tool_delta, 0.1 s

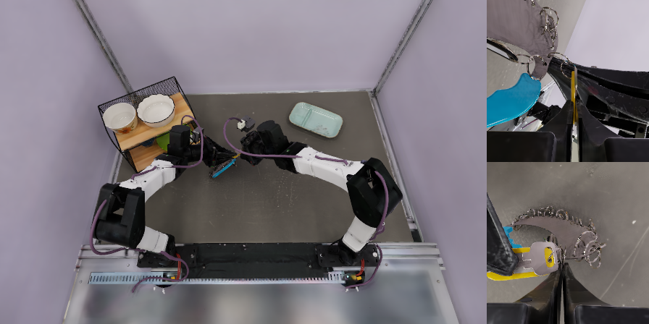R -27 824 491, -70 55 45, 62 16 77, 2. L -64 789 475, 83 40 39, 24 -89 39, 4. Camera 960, -3 87 49, 100 3 0

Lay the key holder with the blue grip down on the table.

R500500500500500500498 L502499500501500500496
